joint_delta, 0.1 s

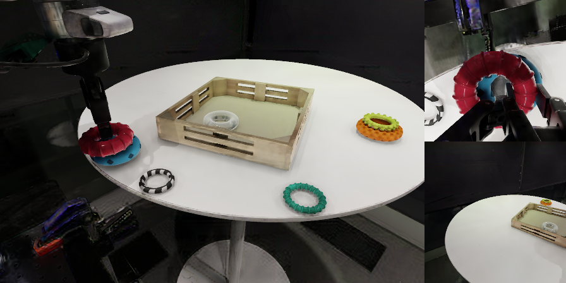R joints 11 -19 20 -167 8 149 37, 298 156 54, 0 0 -100, 24 97 0, 29. Camera 166 -313 288, 56 64 -52, 74 -67 -2

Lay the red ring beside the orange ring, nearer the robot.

R488437460538489398459471
